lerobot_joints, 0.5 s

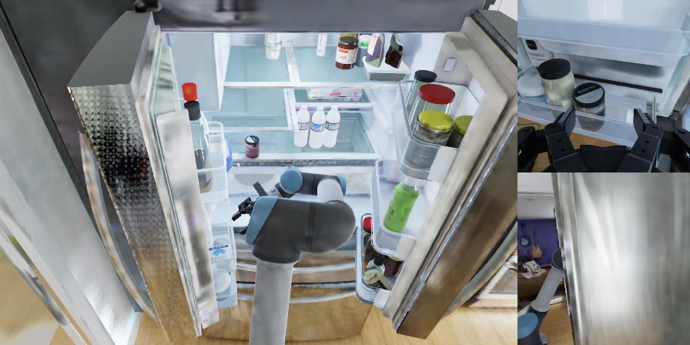R joints -190 -58 85 -69 -44 -146, 562 219 162, -38 80 -47, 90 43 -1, 67. Camera -268 146 1106, 77 0 -64, 0 -100 0
{"j1.pos": -189.8, "j2.pos": -58.0, "j3.pos": 84.6, "j4.pos": -69.2, "j5.pos": -43.9, "j6.pos": -146.1, "grip.pos": 79}

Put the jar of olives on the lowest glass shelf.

{"j1.pos": -189.3, "j2.pos": -52.9, "j3.pos": 79.4, "j4.pos": -57.2, "j5.pos": -49.8, "j6.pos": -159.0, "grip.pos": 78}
